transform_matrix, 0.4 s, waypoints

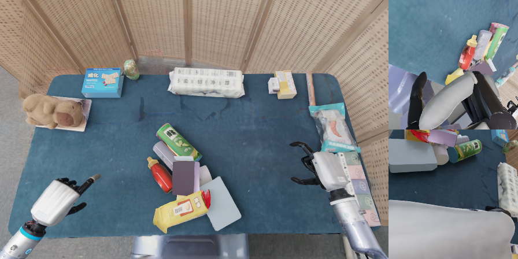R 376 -314 214, 18 75 -63, 90 13 41, 97, tips -34 77 130, -50 160 130, -43 84 83, -61 79 76, -73 80 61. L 271 307 197, 21 -52 -83, 74 -48 48, 99, tips 21 74 137, 30 162 139, 29 76 82, 46 81 73, 59 83 56. Camera 226 -9 858, 36 1 -93, 3 -100 0
right matrix: -0.391 0.903 0.177 0.376 0.645 0.132 0.752 -0.314 0.656 0.408 -0.634 0.214; gripper: 0.097; thumb: -0.034 0.077 0.130; index: -0.050 0.160 0.130; middle: -0.043 0.084 0.083; ring: -0.061 0.079 0.076; little: -0.073 0.080 0.061
left matrix: 0.644 0.736 0.210 0.271 0.712 -0.475 -0.517 0.307 -0.281 0.482 -0.830 0.197; gripper: 0.099; thumb: 0.021 0.074 0.137; index: 0.030 0.162 0.139; middle: 0.029 0.076 0.082; ring: 0.046 0.081 0.073; little: 0.059 0.083 0.056

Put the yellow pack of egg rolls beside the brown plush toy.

left matrix: 0.916 0.376 0.138 0.258 0.395 -0.791 -0.467 0.245 -0.066 0.483 -0.873 0.189; gripper: 0.094
